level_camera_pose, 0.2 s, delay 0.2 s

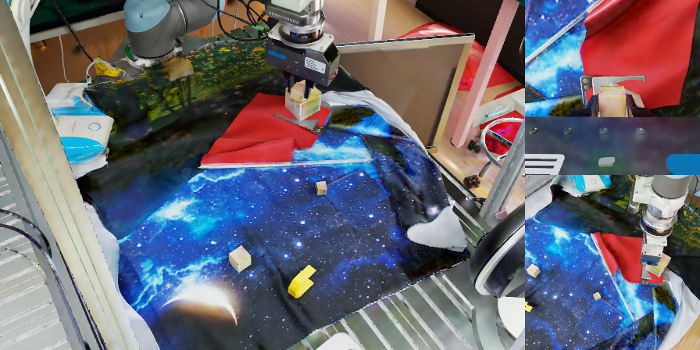R 79 811 962, 0 100 0, -86 0 50, 29. Camera 930, 0 75 66, 100 0 0
R520703490500600500414500550029

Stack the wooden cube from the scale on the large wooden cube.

R523704503500600500414500550000
